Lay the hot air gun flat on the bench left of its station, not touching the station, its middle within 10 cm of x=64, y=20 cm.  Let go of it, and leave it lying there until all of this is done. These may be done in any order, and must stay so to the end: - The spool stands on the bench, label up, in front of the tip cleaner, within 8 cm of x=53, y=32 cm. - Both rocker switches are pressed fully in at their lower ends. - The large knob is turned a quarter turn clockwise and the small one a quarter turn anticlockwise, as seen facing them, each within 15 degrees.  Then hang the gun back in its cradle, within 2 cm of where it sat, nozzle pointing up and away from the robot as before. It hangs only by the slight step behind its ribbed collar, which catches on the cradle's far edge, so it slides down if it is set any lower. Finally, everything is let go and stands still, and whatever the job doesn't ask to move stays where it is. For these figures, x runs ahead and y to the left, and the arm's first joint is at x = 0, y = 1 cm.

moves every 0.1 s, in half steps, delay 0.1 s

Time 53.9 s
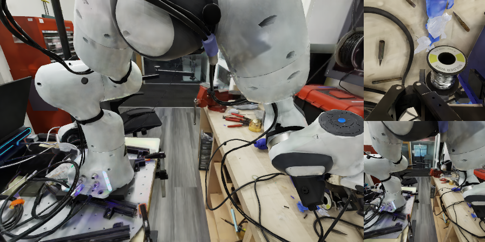C526 R618610343548585523508470595061e498488325

R523522506503504494500
R523522506501502494500
R525524509501502494500
R525524509501502494500
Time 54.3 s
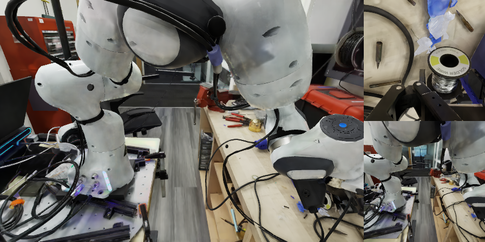C526 R619612343548585523508470595061e500490324

R523522506501504494500
R519516506501504494500
R518512503501504494500
R516508503503504494500
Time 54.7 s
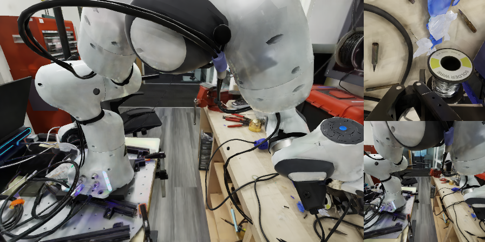C526 R621614344548585523507470595061e502492325

R514508503503504494500
R512508502503504494500
R509508504503504494500
R507506503
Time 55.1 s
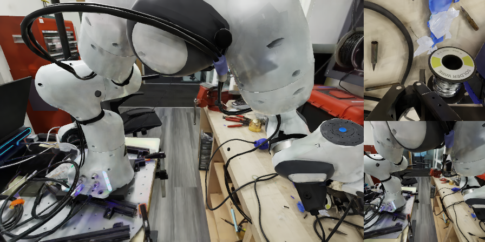C526 R622614344549584523508470595061e502493325

R506502503
R504498503
R502496502
R500494502
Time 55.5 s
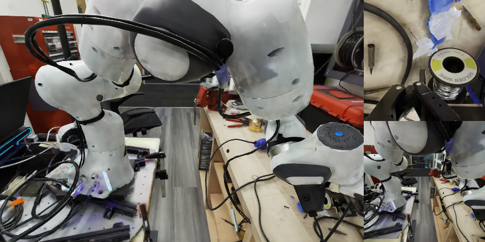C526 R622615344550583523508469595061e503494324

R498496502
R498496502
R498496502
R498496502
